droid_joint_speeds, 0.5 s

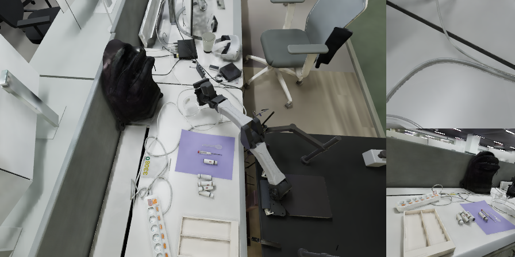R joints -52 156 140 -22 1 4, 421 -532 83, 47 -64 -61, -82 -57 -5, 6. Camera 415 208 1155, 2 -45 -89, -100 -6 0

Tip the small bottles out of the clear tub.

[0.00, 0.00, -0.02, 0.04, 0.00, -0.01, 1.00]
